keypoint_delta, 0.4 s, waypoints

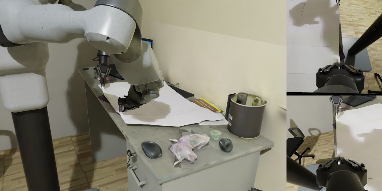R -100 466 989, -41 66 63, 91 21 37, 9. L -228 470 1320, 1 85 -52, -92 -19 -34, 9. Camera 516, 0 37 93, 100 1 0

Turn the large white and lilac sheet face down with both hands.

R518359506550509523534494516 L508356503570511525554495520
